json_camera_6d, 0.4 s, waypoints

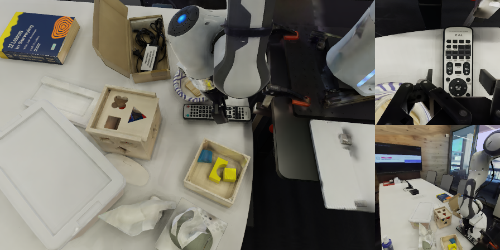R 112 -46 744, 36 42 83, -5 90 -43, 75. Camera 679, -1 -45 -90
{"arm": {"position": [0.112, -0.046, 0.744], "rotation": [0.931, -0.117, -0.346, -0.048, 0.899, -0.435], "gripper": 0.075}}

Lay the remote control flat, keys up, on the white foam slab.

{"arm": {"position": [0.110, -0.036, 0.756], "rotation": [0.935, -0.106, -0.339, -0.057, 0.896, -0.440], "gripper": 0.035}}
